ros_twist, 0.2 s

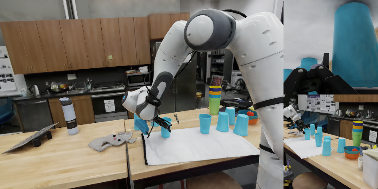R 523 117 80, 14 -71 -69, 99 16 4, 67. Camera -204 439 494, 94 -24 -25, -27 -96 -9

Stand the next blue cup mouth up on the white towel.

twist: {linear: {x: -0.001, y: -0.002, z: 0.001}, angular: {x: -0.01, y: 0.01, z: 0.00}}
gripper: {position: 0.027}
